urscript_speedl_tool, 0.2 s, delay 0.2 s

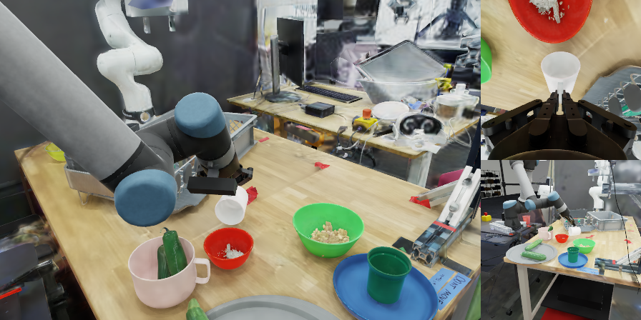R -44 385 684, 11 80 59, -98 0 19, 5. Camera 521, -2 42 90, 100 5 0

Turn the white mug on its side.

speedl(in_tool([0.030, 0.001, 0.040, 0.00, 0.00, 0.00]), a=5)
rq_move(255)
